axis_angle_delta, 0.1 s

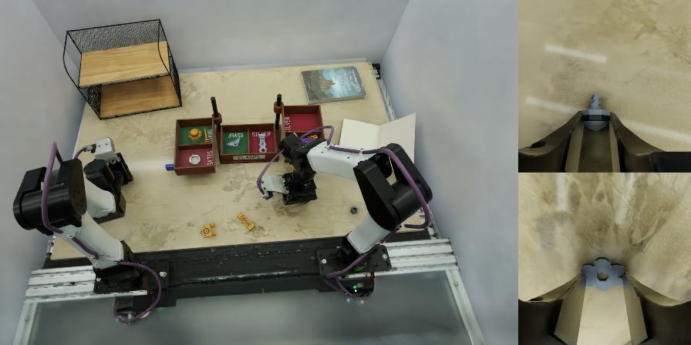R 210 -191 15, -5 16 -99, 99 17 -2, 42. L 353 386 22, 89 21 -41, 23 -97 1, 27. Camera -166 -35 902, 47 -3 -88, -8 -100 -1

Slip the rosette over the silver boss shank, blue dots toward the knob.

right position: -0.1 0.1 0.3; rotation: 0.92 0.39 0.00 0.3; gripper: 0.0
left position: -0.1 0.0 0.0; rotation: -0.04 1.00 0.09 0.3; gripper: 0.0
